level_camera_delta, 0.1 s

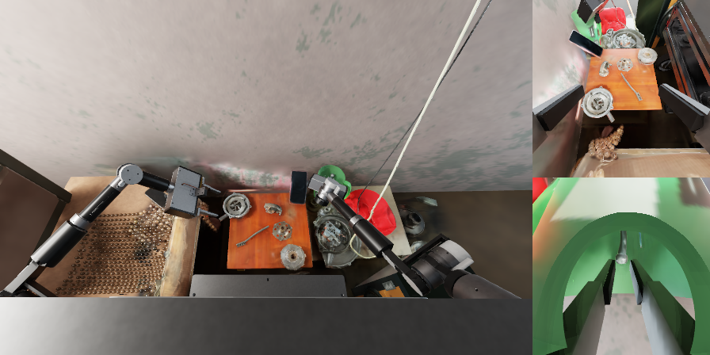R 293 919 549, 36 64 68, -89 1 46, 15. L -188 745 350, 71 70 1, 1 0 -100, 82. Base. Camera 1011, -1 85 52, 100 1 0

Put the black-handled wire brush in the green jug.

R500500500500500500501 L500500500500500500500 B500500500
